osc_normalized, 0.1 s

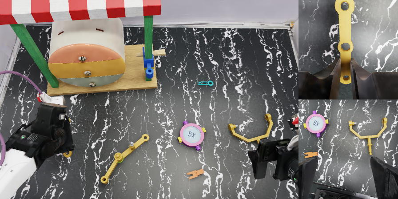R 175 -278 236, 80 17 -57, 21 -98 0, 89. L 229 273 66, 47 10 -88, 21 -98 1, 15. Camera -7 10 853, 44 1 -90, 3 -100 0

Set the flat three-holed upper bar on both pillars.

[0.000, 0.000, 0.000, 0.000, 0.000, 0.000, -1.00, -0.009, -0.155, 0.036, -0.006, -0.009, -0.220, 1.00]
